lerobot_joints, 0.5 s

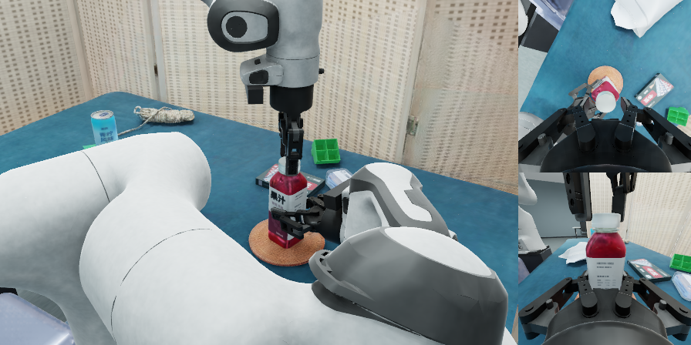R joints -110 84 63 -139 -13 134 -154, 426 -243 89, 20 96 -21, 98 -21 -1, 55. L joints -24 26 -28 -102 15 124 128, 425 -239 196, 0 0 -100, 78 62 0, 62. Camera -247 -615 622, 72 47 -51, 55 -84 0
{"right_j1.pos": -110.0, "right_j2.pos": 84.0, "right_j3.pos": 62.5, "right_j4.pos": -139.2, "right_j5.pos": -12.8, "right_j6.pos": 134.0, "right_j7.pos": -154.3, "right_grip.pos": 64, "left_j1.pos": -23.8, "left_j2.pos": 26.0, "left_j3.pos": -28.4, "left_j4.pos": -101.9, "left_j5.pos": 14.7, "left_j6.pos": 124.1, "left_j7.pos": 128.5, "left_grip.pos": 73}

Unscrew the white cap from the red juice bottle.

{"right_j1.pos": -110.0, "right_j2.pos": 83.9, "right_j3.pos": 62.5, "right_j4.pos": -139.2, "right_j5.pos": -12.8, "right_j6.pos": 134.0, "right_j7.pos": -154.3, "right_grip.pos": 17, "left_j1.pos": -23.8, "left_j2.pos": 25.9, "left_j3.pos": -28.4, "left_j4.pos": -101.9, "left_j5.pos": 14.6, "left_j6.pos": 124.0, "left_j7.pos": 128.5, "left_grip.pos": 10}
